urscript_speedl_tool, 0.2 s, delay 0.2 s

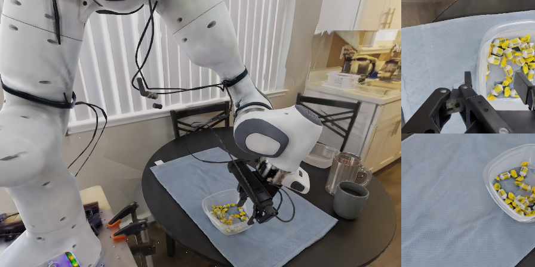R 134 475 508, -28 94 17, -41 -28 87, 55. Camera 582, 0 40 92, 100 -1 0

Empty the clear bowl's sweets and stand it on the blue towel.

speedl(in_tool([0.000, 0.000, 0.000, -0.01, -0.01, -0.01]), a=5)
rq_move(96)
